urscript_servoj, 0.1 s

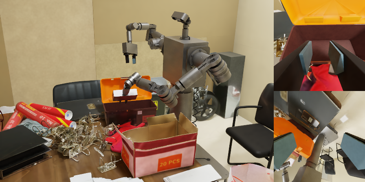R joints 87 6 99 113 116 -82 -103, 199 -518 343, 7 37 -93, -80 -54 -27, 82. L joints -141 -98 165 -66 -76 50 39, 409 -74 194, -10 -73 -67, -99 14 0, 31. Camera 942 1680 934, -32 -88 -34, -94 34 0
servoj([1.5272, 0.1055, 1.7337, 1.9719, 2.0315, -1.4258, -1.7935]) # right
rq_move(0) # right
servoj([-2.4695, -1.7146, 2.8880, -1.1506, -1.3178, 0.8718, 0.6867]) # left
rq_move(159) # left

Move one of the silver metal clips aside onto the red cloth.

servoj([1.2426, 0.2803, 1.9602, 1.9527, 2.0572, -1.3623, -1.8348]) # right
rq_move(162) # left
